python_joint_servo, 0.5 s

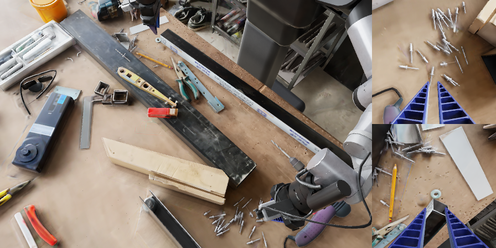R joints -32 -67 14 -115 -79 104 3, 300 -301 66, -2 2 -100, -78 -62 0, 35. L joints -51 71 -36 -54 91 66 123, 502 467 50, 38 -16 -91, -38 -92 0, 17. Camera 788 435 959, -30 -34 -89, -75 66 -1
right.servo_j([-0.554, -1.175, 0.251, -2.009, -1.378, 1.809, 0.051])
right.gripper.move(0.035)
left.servo_j([-0.891, 1.245, -0.631, -0.939, 1.597, 1.159, 2.142])
left.gripper.move(0.017)

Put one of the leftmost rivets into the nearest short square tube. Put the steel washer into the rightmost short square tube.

right.servo_j([-0.521, -1.188, 0.403, -1.958, -1.311, 1.637, 0.015])
right.gripper.move(0.034)
left.servo_j([-0.911, 1.139, -0.641, -0.772, 1.591, 1.113, 2.272])
left.gripper.move(0.000)
